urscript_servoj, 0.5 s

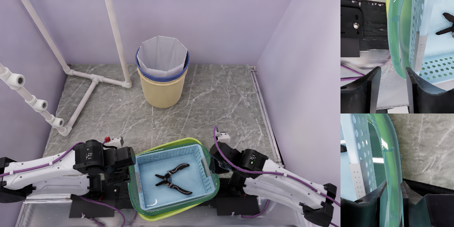R joints 58 35 33 -63 13 48, 80 -202 84, 42 22 -88, 17 -97 -16, 19. L joints -77 52 56 -83 -5 -87, 11 161 156, 14 -16 -98, 17 -97 18, 36. Camera -170 16 954, 51 -4 -86, -2 -100 3
servoj([1.0148, 0.6078, 0.5688, -1.1046, 0.2354, 0.8321]) # right
rq_move(202) # right
servoj([-1.3455, 0.9137, 0.9740, -1.4501, -0.0957, -1.5246]) # left
rq_move(154) # left

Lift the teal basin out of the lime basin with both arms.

rq_move(255) # right
servoj([-1.4102, 0.9039, 0.7833, -1.2803, -0.1177, -1.6337]) # left
